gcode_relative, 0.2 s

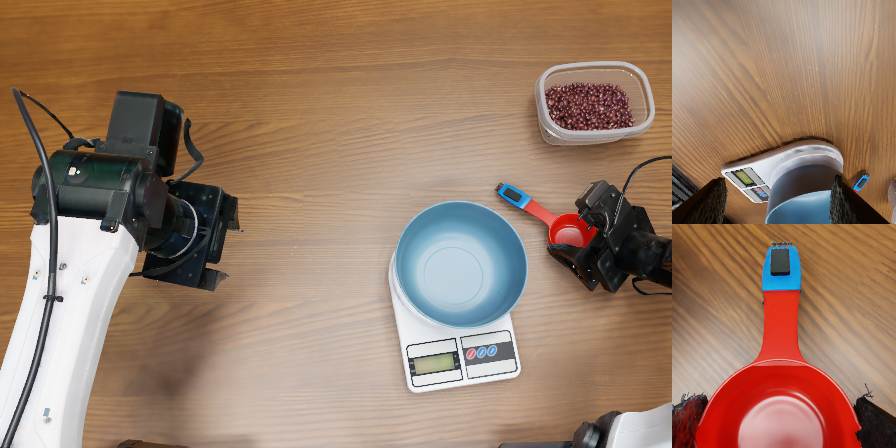R 306 -286 34, 51 51 -70, 73 -69 3, 63. L 250 167 209, 8 -29 -95, 96 -25 16, 48. Camera 33 42 912, 33 0 -95, -4 -100 -1

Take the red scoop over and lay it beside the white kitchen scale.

T1 G91 G1 X0.6 Y-0.6 Z0.2 A0.0 B0.1 C-0.3 S55.8
T2 G91 G1 X0.0 Y0.0 Z0.0 A0.0 B0.0 C0.0 S48.0
